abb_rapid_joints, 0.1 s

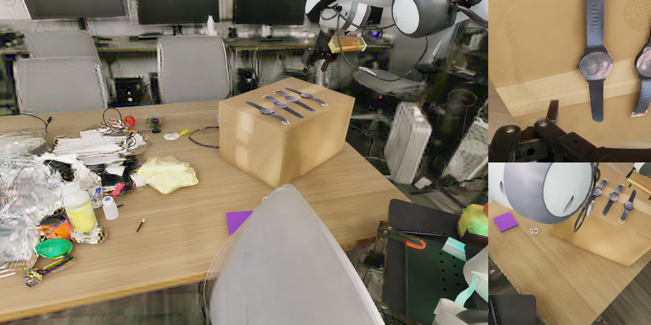R joints -28 50 -32 -69 37 131 -29, 562 -616 350, 29 -17 -94, 57 82 2, 81. Camera 309 544 700, 35 -76 -55, -90 -43 3
MoveAbsJ [-28.0,49.9,-31.5,-69.3,36.6,131.0,-29.2], vmax, fine, tool0;
g_MoveTo 81.2;

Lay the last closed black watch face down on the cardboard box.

MoveAbsJ [-27.8,50.2,-32.3,-68.7,35.4,130.0,-28.5], vmax, fine, tool0;
g_MoveTo 80.9;
